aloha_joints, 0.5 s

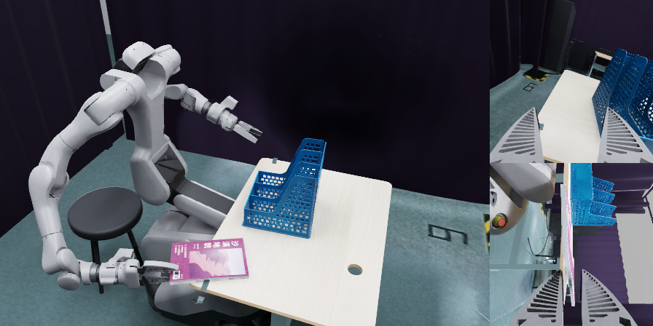R joints -131 -34 26 -71 -86 45 -64, 293 -426 13, 92 38 -3, 3 1 100, 32. L joints 156 -3 -14 -167 -31 30 4, 355 266 163, 92 1 -40, 13 -95 29, 119. Camera 830 -1240 1102, -27 78 -56, 94 33 0
[2.724, -0.061, -0.248, -2.920, -0.538, 0.519, 0.067, 0.99, -2.292, -0.586, 0.460, -1.235, -1.507, 0.782, -1.109, 0.27]

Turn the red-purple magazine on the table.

[2.724, -0.061, -0.248, -2.920, -0.538, 0.519, 0.067, 0.99, -2.349, -0.507, 0.459, -1.339, -1.464, 0.705, -1.040, 0.33]
